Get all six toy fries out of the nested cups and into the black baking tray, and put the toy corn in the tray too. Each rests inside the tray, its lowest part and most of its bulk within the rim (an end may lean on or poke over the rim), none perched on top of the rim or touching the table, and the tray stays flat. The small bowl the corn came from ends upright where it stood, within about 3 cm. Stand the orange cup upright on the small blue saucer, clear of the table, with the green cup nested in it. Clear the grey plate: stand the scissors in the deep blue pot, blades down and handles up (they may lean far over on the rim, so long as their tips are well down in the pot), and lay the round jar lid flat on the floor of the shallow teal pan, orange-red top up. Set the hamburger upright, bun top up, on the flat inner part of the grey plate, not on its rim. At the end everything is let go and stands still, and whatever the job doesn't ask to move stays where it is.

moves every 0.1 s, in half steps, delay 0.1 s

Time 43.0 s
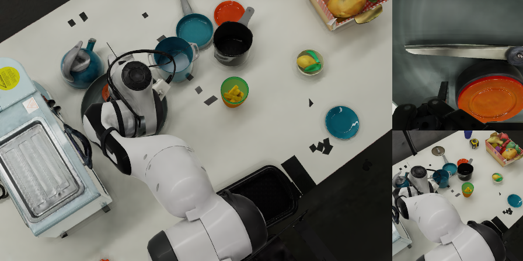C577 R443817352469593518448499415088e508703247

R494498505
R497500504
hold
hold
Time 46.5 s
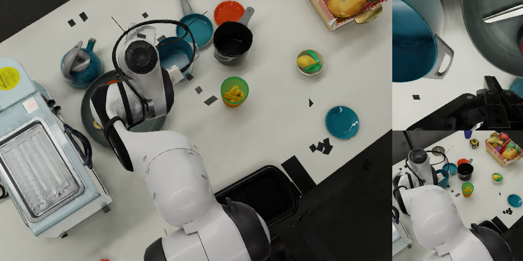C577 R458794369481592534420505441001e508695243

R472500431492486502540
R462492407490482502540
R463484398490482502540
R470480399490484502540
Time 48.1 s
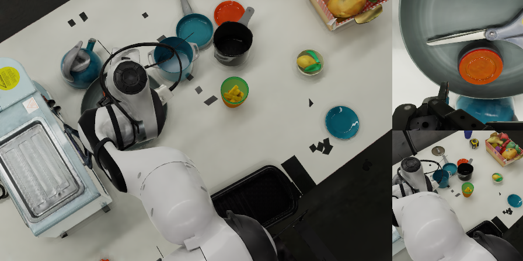C577 R449794348476594524429500430087e509684236

hold
R499504503
R499504503
R499502503
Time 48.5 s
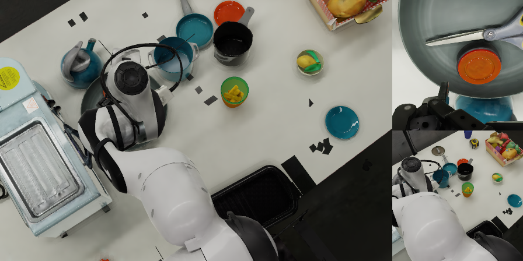C577 R449793348476594524429500430087e509683236

R497502504
R497502504
R497502504
R497502504
R497502504
R495520509
R491536513
R482566522502500504500
R473590533
R472594538504500505500
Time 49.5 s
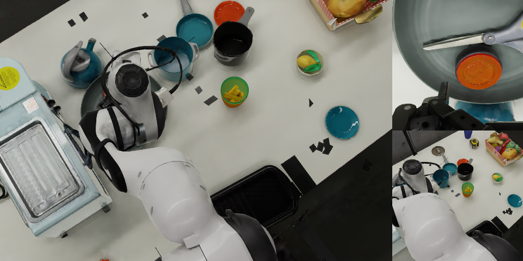C577 R449798348475594524429499430087e509686237

R471590541
R472578540
R472564538
R474550534
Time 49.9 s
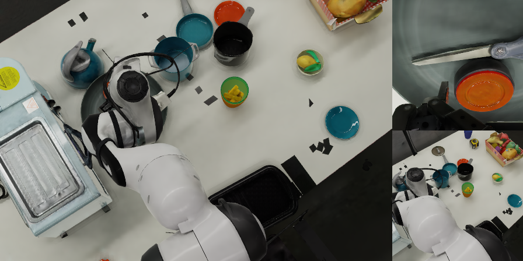C577 R446811350474593525429499430087e506695242

R477540531
R482524526
R485514520
R488506517
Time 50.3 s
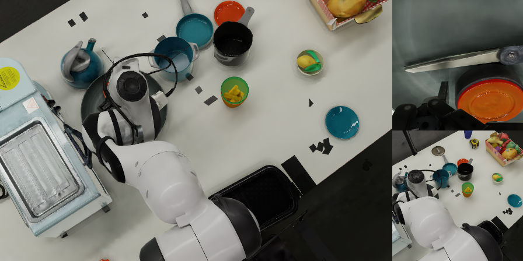C577 R444817353474593525429499430087e505701244

R489504514
R490504511
R491504509
R492506506
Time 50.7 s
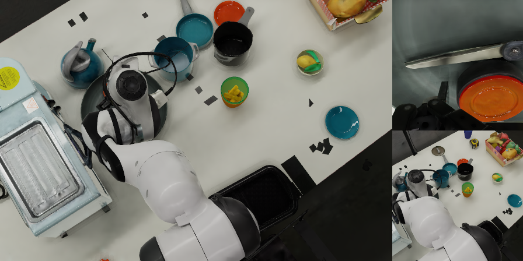C577 R444817354473593526429499430087e505702245

R495504504
R496504502
hold
hold
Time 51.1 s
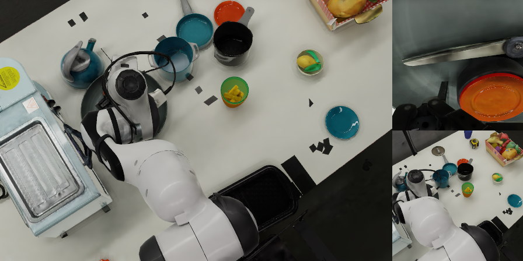C577 R443817355473593526429499430087e505704245

R503498496
R504498498
R505498497
R506498499
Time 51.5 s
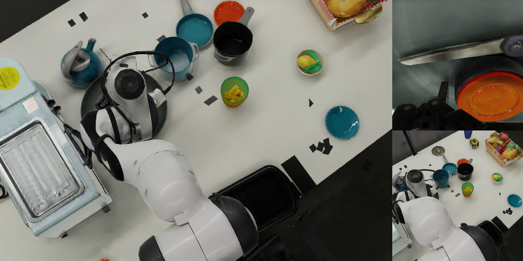C577 R442817355473593526429499430087e504704245

R506498499
R504498498
hold
hold
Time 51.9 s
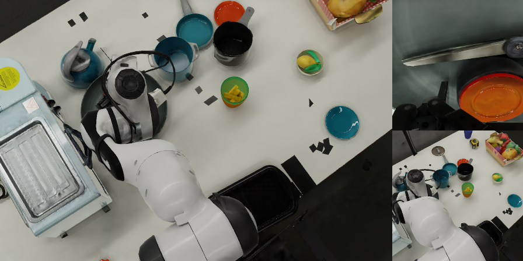C577 R443818355473593526429499430087e504704245

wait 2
R504498498
R504498498
R504498498500500500460
R501496497500500500460
R501496497500500500460
R503496496500500500460
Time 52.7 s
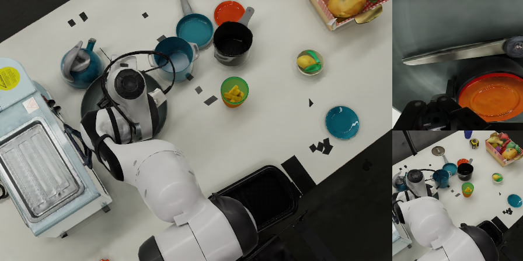C577 R443817355473593526429499430074e504704245

R503498496500500500460
R502498495500500500460
R503478496500500500460
R501458497
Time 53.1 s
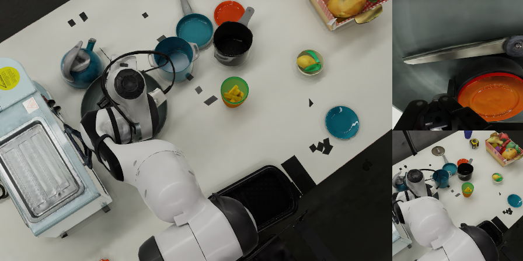C577 R443817355474593526429499430073e504703245

R512418507500508500490
R525384515499514498490
R563388543503534496490
R592406567505552496490
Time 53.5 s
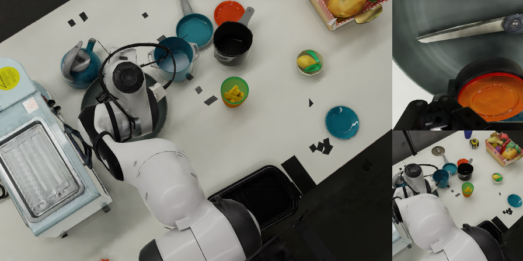C577 R445806358475593528426500432073e505698243

R614434585507564497490
R621456595510570498490
R618466603514570502490
R610466609517570503490
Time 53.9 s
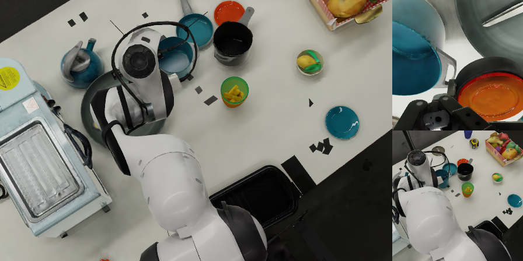C577 R464793369487592537409503459073e506693241

R598468613522566505490
R587472614523564507490
R569480602523554507490
R554486594522544505490
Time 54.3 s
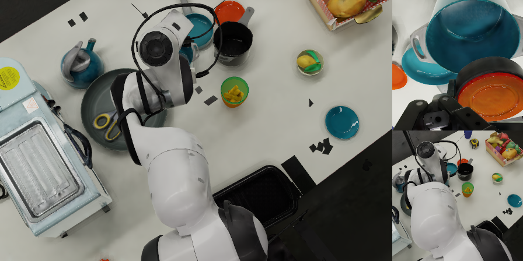C577 R484786383500588547400503494073e507696242

R531494578520532504490
R516498566517524503490
R496504548512514503490
R483508535507506501490
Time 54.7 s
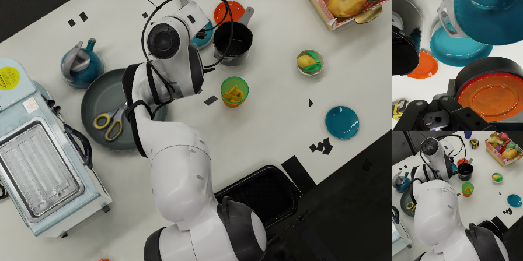C577 R493783392508585553401501513073e507701245

R476510525
R475512521
R477512517
R479512517
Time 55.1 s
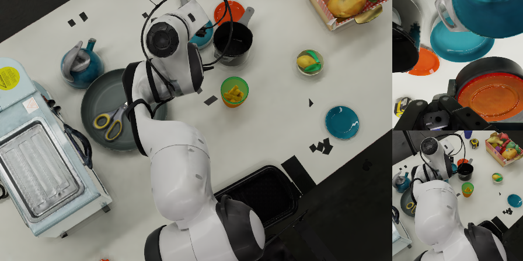C577 R493783393509584554401500515073e507703246

R481508516
R485502514
R488494512
R494492507
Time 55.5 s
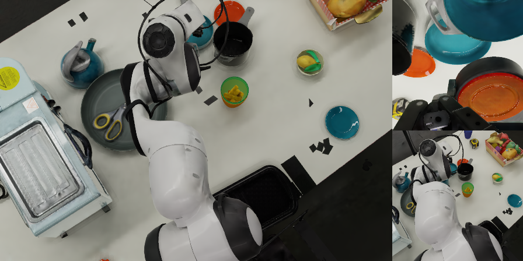C577 R491785395509584554401501515073e506706247

R499492503
R502496499
hold
R503500496
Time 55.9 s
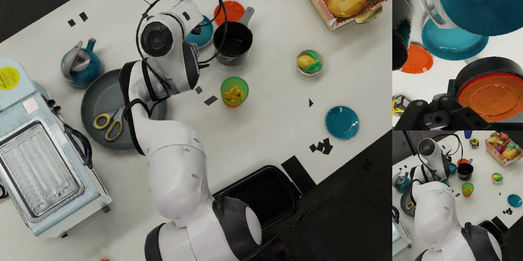C577 R491784396509583555401501515073e506707247

R501500497
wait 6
R512516507504508503490
R526532521508516503490
R545562543514530507490
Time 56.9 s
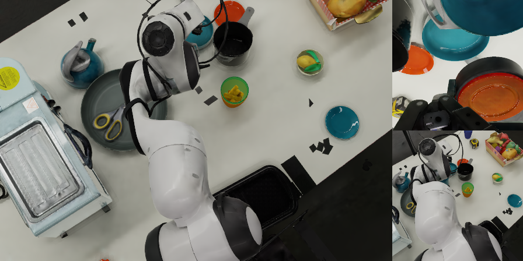C577 R492784396509583555401500516073e506708248

R559588563521540508490
R545604563522534505490
R525612557520522504490
R502596541517510503490
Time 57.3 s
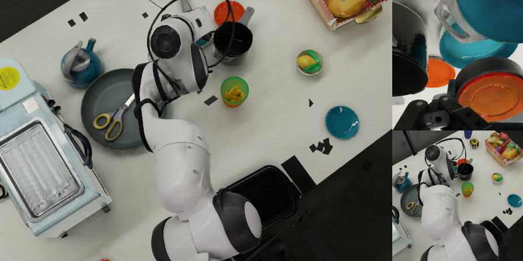C577 R501796400516582555406496533073e508718251

R490576534514504502490
R486550527512500501490
R485534525512500501490
R488518521509500500490
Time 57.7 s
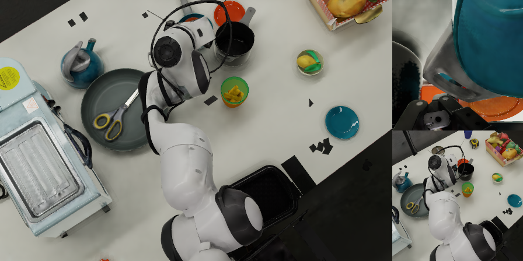C577 R502809402517580557407495536073e511731253

R491508518509500500490
R493502514507500501490
R494500512506500499490
R494498510506502499490
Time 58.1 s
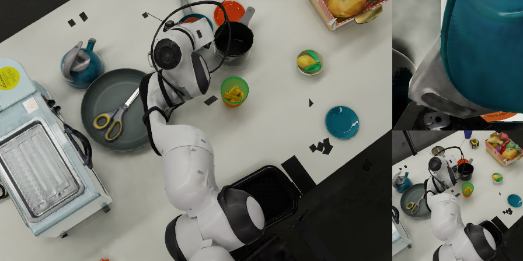C577 R501811403517580558407494536073e512735253

R495500509506502499490
R496502506
R497504504
hold
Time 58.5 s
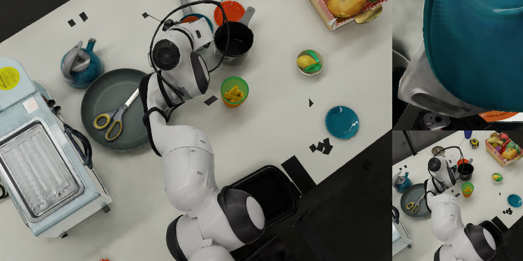C577 R501811404517578560407493536073e513737253

hold
R501496502
R501496502
hold
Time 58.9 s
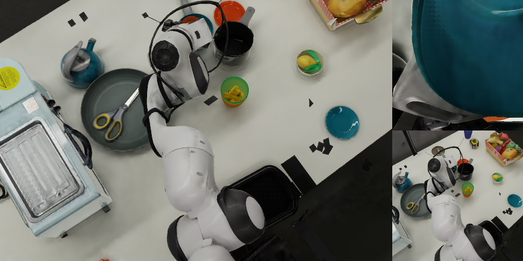C577 R500811405517578560407493536073e513738253

hold
hold
hold
R502500499500500500514
R501500497500500500505
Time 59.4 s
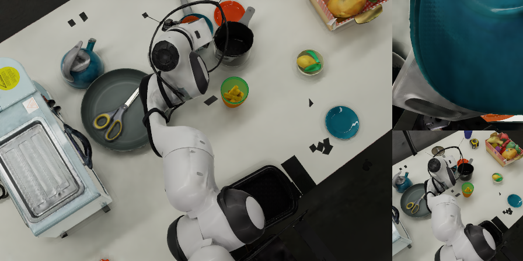C577 R500811405517578560407493536073e513738253

R501500497500500500505
hold
R503502496
R503502496
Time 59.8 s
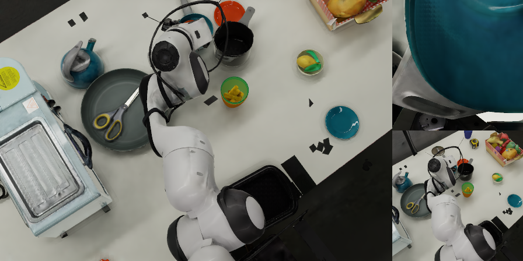C577 R500810405517577561407492536078e513738253

R503502496
hold
hold
R498498496
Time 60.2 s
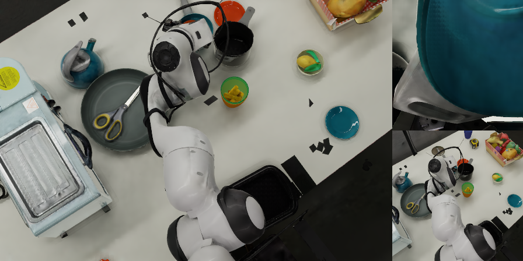C577 R501811405517577561407492536078e513738253

R496496497
R499496498
R499496498
hold
